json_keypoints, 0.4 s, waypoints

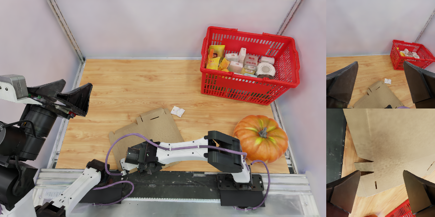R 105 90 48, 29 22 -93, 86 36 36, 87. L 135 261 550, 95 -27 18, -31 -92 26, 90. Camera -164 17 952, 50 3 -87, 3 -100 -2
{"right": {"points": [70.2, 63.2, 159.8, 59.3, 70.8, 29.1, 151.6, 108.8, 67.3]}, "left": {"points": [21.3, 292.6, 528.1, 118.2, 210.1, 563.7, 151.9, 311.2, 535.4]}}

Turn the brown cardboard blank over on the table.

{"right": {"points": [17.2, 41.4, 143.0, 45.9, 66.3, 21.3, 110.1, 93.1, 72.6]}, "left": {"points": [21.3, 292.6, 528.2, 118.0, 210.2, 563.9, 151.8, 311.2, 535.7]}}
